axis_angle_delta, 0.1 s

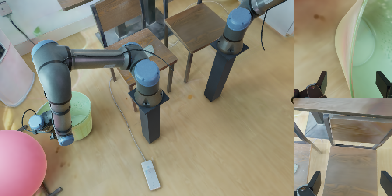R 370 -352 566, 45 1 -89, 3 -100 0, 88. L 273 808 -115, 24 -16 -96, 81 -51 29, 75. Camera -583 668 1289, 44 -27 -86, -57 -82 -4

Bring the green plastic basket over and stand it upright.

left position: 0.4 -0.2 -1.2; rotation: 0.47 0.88 0.05 2.4; gripper: 6.1
